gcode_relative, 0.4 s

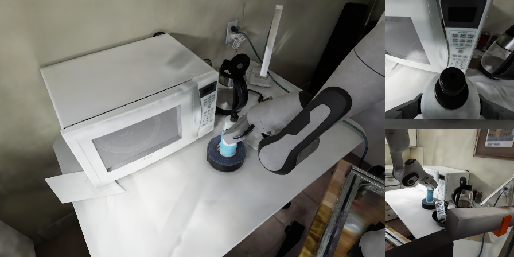R 545 110 190, 65 14 -74, 19 -98 -1, 59. Camera 195 552 764, 54 -41 -73, -60 -80 0

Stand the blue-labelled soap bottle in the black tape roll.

G91 G1 X0.3 Y-0.2 Z-15.8 A0.0 B0.0 C0.0 S46.6
